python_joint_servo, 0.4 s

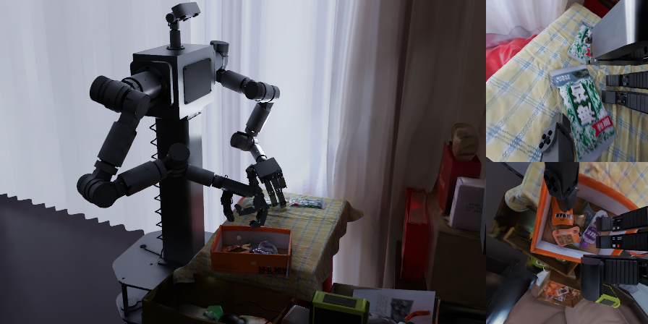R joints -107 59 -139 136 137 47 26, 370 -296 128, -5 -24 -97, -100 9 3, 49, tips -60 -62 140, -71 -118 138, -47 -137 136, -6 -90 63. L joints 8 115 -102 103 25 -90 41, 334 141 21, -1 10 -99, 87 -48 -6, 78, tips -58 70 137, -73 153 129, -55 188 129, -11 105 32. Camera 907 -1738 897, -32 88 -34, 94 35 0
right.servo_j([-1.871, 1.032, -2.424, 2.372, 2.387, 0.828, 0.458])
right.gripper.move(0.049)
right.move_thumb(-0.060, -0.062, 0.140)
right.move_index(-0.071, -0.118, 0.138)
right.move_middle(-0.047, -0.137, 0.136)
right.move_ring(-0.006, -0.090, 0.063)
left.servo_j([0.145, 2.014, -1.777, 1.799, 0.429, -1.573, 0.715])
left.gripper.move(0.078)
left.move_thumb(-0.058, 0.070, 0.137)
left.move_index(-0.073, 0.153, 0.129)
left.move_middle(-0.055, 0.188, 0.129)
left.move_ring(-0.011, 0.105, 0.032)

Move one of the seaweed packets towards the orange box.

right.gripper.move(0.051)
right.move_middle(-0.047, -0.136, 0.136)
right.move_ring(-0.006, -0.090, 0.064)
left.servo_j([0.188, 1.979, -1.754, 1.761, 0.491, -1.593, 0.679])
left.gripper.move(0.070)
left.move_thumb(-0.057, 0.074, 0.135)
left.move_index(-0.072, 0.152, 0.129)
left.move_middle(-0.054, 0.185, 0.130)
